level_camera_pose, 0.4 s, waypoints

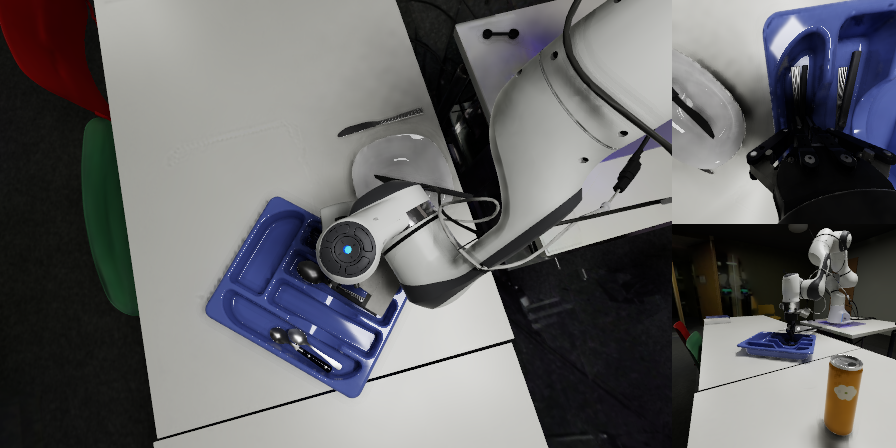R 37 793 106, 6 99 10, -53 11 -84, 10. Camera 817, 1 97 22, 100 -1 0
R509698276506599510447511416010

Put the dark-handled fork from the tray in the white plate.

R514677283507599508449511415000
